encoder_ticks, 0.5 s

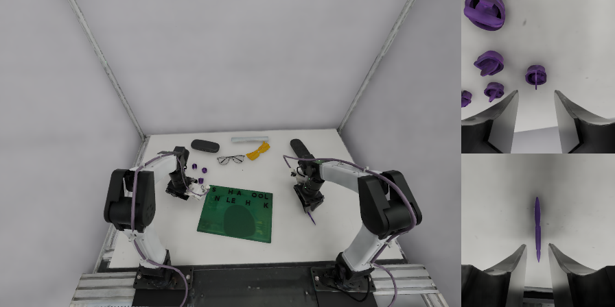R joints 13 101 59 -48 0 -5, 254 -251 26, 1 0 -100, 30 -95 1, 27. L joints -6 104 67 -52 0 105, 327 310 43, -1 0 -100, -93 36 0, 44. Camera -115 52 825, 64 3 -76, 1 -100 -3
2197,3195,2723,1496,2047,1988,27,1982,3226,2810,1461,2050,3248,44

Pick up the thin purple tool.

2194,3232,2701,1531,2042,1985,26,1982,3226,2810,1461,2050,3248,42
